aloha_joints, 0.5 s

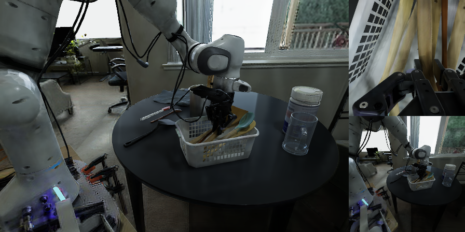R joints -5 27 -14 -112 7 131 -18, 555 -193 93, -13 2 -99, 7 100 1, 23. Camera -1 -569 499, 59 67 -46, 74 -68 -3
[-0.089, 0.469, -0.249, -1.946, 0.130, 2.280, -0.321, 0.26]

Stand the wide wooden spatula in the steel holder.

[-0.038, 0.307, -0.246, -1.988, 0.114, 2.306, -0.220, 0.00]
